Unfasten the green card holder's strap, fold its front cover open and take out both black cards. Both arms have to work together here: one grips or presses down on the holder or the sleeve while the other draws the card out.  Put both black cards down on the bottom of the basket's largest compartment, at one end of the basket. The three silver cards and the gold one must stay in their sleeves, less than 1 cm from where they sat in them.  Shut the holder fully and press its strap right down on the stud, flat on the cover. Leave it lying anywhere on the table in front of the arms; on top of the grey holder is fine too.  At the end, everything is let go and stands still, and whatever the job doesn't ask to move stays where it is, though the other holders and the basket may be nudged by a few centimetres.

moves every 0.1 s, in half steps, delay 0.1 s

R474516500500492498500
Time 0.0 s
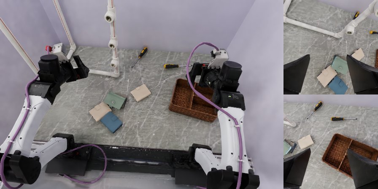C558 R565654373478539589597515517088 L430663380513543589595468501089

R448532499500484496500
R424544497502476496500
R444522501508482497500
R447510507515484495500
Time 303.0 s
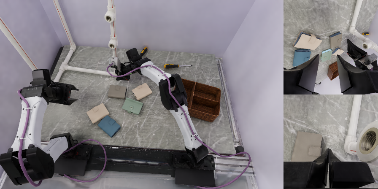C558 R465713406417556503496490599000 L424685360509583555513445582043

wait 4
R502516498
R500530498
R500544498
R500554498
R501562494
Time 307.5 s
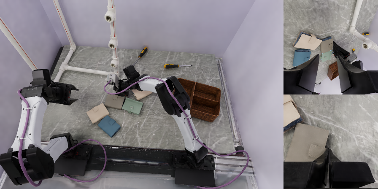C558 R464725385419559499496496600000 L424686360509583555513445582043

R501384536511502509505
R530376527511518511509
R558376524509536513500
R587378516505550515514
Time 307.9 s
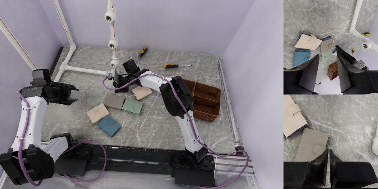C558 R466713385419559501498496600006 L424686360509583554513445582043

R595380519505558515508
R590384529504560517514
R588392529504562517509
R590398525503562514515
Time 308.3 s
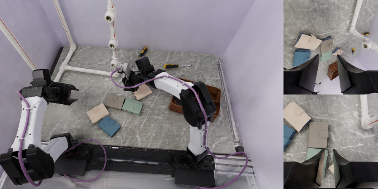C558 R481696382421558519522498597022 L424686360509583554513445582043

R596402523503564514509
R592412523503558512514
R591430519501554510508
R585450514499548508506
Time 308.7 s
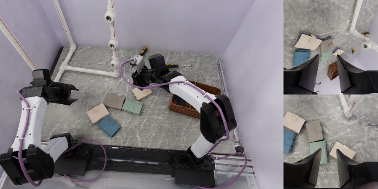C558 R495682381426554541548499588039 L424686360509583554513445582043

R587468510498544504508
R592472507500542502508
R594470507502542502506
R567476512504532502500
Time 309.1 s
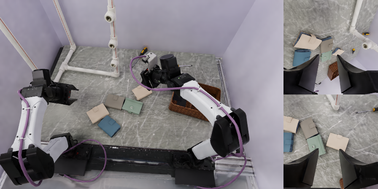C558 R508676379435554553564501577049 L424686360509583554513445582043

R567478510504530502508
R573482511502532502508
R592486507502536500505
R575480509504530502500
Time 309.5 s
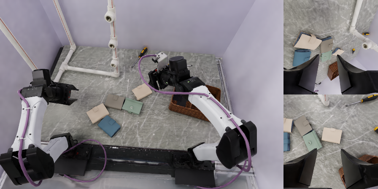C558 R519673377443554562574501567057 L424686360509583554513445582043

R574476507506530503508
R576480507504530502508
R590482505502534500506
R574484507504528500500
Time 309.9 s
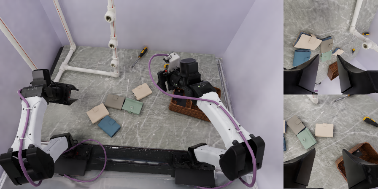C558 R531670375452554569582501557065 L424686360509583554513445582043

R572482505504528500507
R576484503502530500507
R588484504502534500505
R574484507504528500500
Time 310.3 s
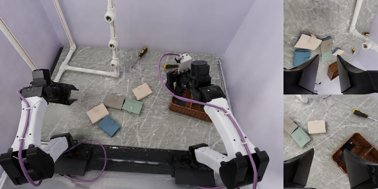C558 R540667373459553574588501547072 L424686360509583554513445582043

R564484508504524500508
R553488509502520500508
R551490511502520500506
R547486513504518500500
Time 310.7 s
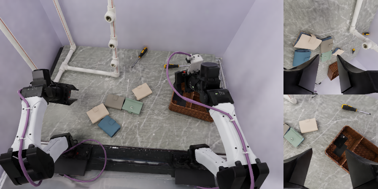C558 R551666371469554579593501536080 L424686360509583554513445582043

R539482514506516501500
R535480515506514501500
R531480517506512501500
R528480519508512501500
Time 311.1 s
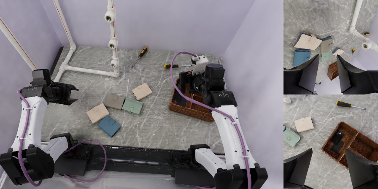C558 R557666369475555580596501529080 L424686360509583554513445582043

R528476521510510501500
R528474521510510499500
R524476522510508499500
R516478524508506501500
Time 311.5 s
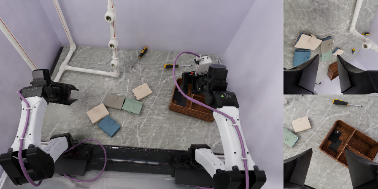C558 R560666368478556580597501525080 L424686360509583554513445582043

R512476525510504499500
R510476525510504499500
R510474525510504499500
R509474527510504499500
R510474525510504499500
R508474525510504499500
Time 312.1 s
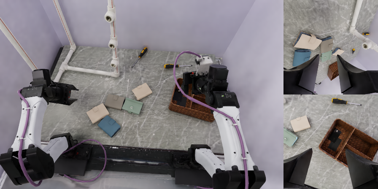C558 R561666368479556580597501524080 L424686360509583554513445582043

R504476520510502499500
R503480514510500501500
R501490508
hold
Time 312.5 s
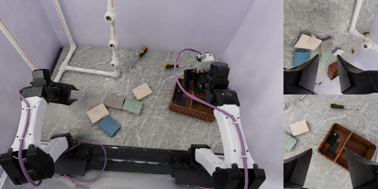C558 R562663371481553583597500523080 L424686360509583554513445582043

R496502500
R494504497
R494504495
R494506495
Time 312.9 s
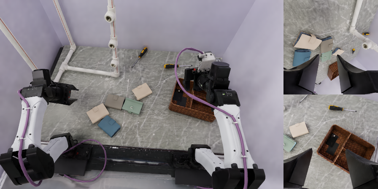C558 R562662372481552584597500522080 L424686360509583554513445582043

R496506496
R496506496
R498506496
R500506496
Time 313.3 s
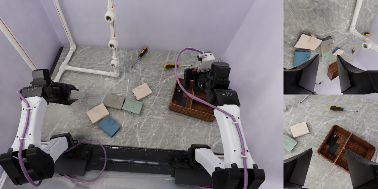C558 R562662371480551583597500523080 L424686360509583554513445582043

R500506496
R500506496
R500506496
R500506498
R500508498
R500508498
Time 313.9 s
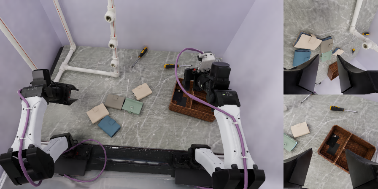C558 R561662371480551584597500524080 L424686360509583554513445582043

R500508498
R500506498
R500506498
R500504498
R500504498
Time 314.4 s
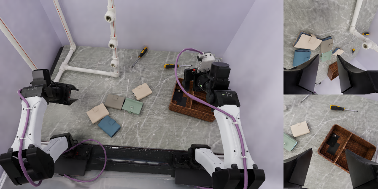C558 R561662371480551583597501524080 L424686360509583554513445582043

done
